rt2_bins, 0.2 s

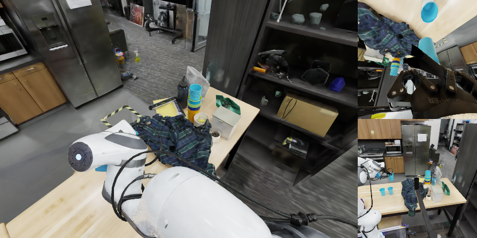R 565 -191 330, 37 -60 -71, 85 52 1, 73. Camera 142 37 904, 40 -56 -73, -80 -59 1

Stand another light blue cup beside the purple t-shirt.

0 129 146 124 128 128 128 83
